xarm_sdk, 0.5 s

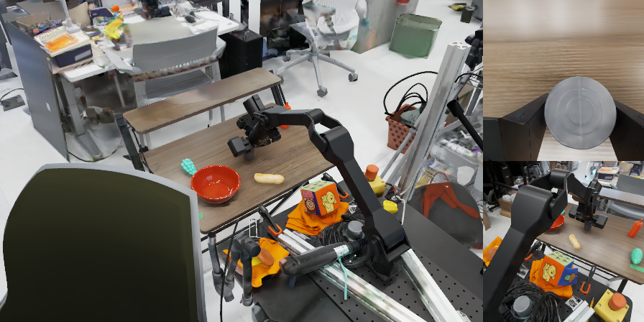R 612 18 46, 55 1 -84, 2 -100 0, 38. Camera -347 640 935, 65 -40 -64, -52 -85 0
arm.set_servo_cartesian([611.9, 18.4, 46.0, -179.8, -33.3, 1.0])
arm.set_gripper_position(377)

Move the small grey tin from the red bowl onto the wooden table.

arm.set_servo_cartesian([611.6, 16.5, 43.0, -179.8, -33.3, 0.9])
arm.set_gripper_position(0)
